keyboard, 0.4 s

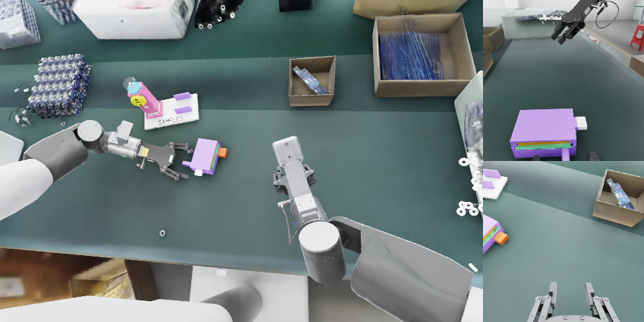R -6 633 205, -17 66 73, 97 0 23, 37. L -292 721 268, 89 41 -21, -23 0 -97, 68. Camera 737, -17 92 34, 98 18 0

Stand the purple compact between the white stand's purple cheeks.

L> a2 r1 w1 z2
